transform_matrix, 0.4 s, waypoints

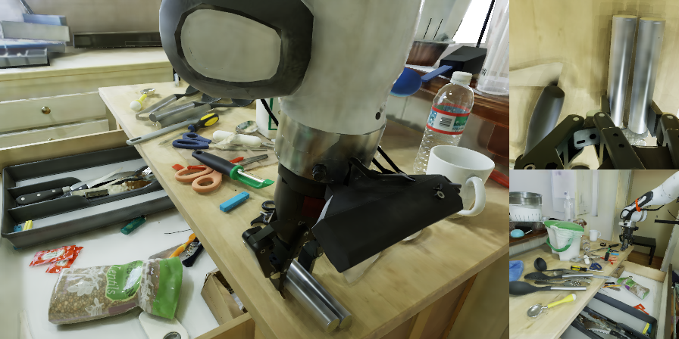R 447 -471 13, 7 12 -99, -96 27 -3, 38. Camera 185 -632 313, 66 58 -47, 68 -74 5
matrix: -0.267 -0.961 0.067 0.447 -0.954 0.274 0.120 -0.471 -0.134 -0.032 -0.991 0.013; gripper: 0.038

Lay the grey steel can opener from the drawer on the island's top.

matrix: -0.268 -0.961 0.065 0.445 -0.954 0.274 0.123 -0.471 -0.136 -0.029 -0.990 0.024; gripper: 0.062
